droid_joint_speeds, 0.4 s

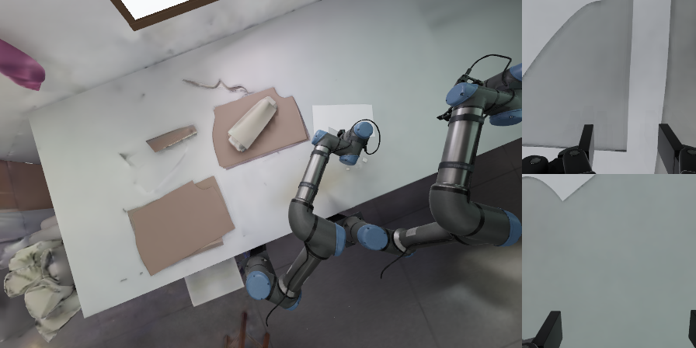R joints -127 -112 -66 -92 90 -73, 440 -799 316, 0 0 -100, 57 -82 0, 88. L joints -136 -148 -45 -77 90 62, 490 -396 50, 0 0 -100, -95 32 0, 48. Camera 409 122 1238, 8 -3 -100, -37 -93 0

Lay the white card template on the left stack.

[0.00, 0.00, 0.00, 0.00, 0.00, 0.00, 0.00, -0.10, -0.10, 0.11, -0.01, 0.00, -0.05, 0.45]
